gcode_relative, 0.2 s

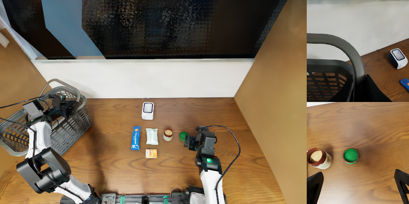R 271 -297 208, 73 -12 -67, -17 -99 0, 97. L 444 395 324, 83 -50 -26, -51 -86 1, 16. Camera -49 -47 916, 64 -1 -77, -2 -100 0

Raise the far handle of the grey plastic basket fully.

T1 G91 G1 X-0.3 Y0.1 Z-0.4 A0.0 B0.0 C0.0 S97.4
T2 G91 G1 X0.0 Y0.0 Z0.0 A0.0 B0.0 C0.0 S12.6
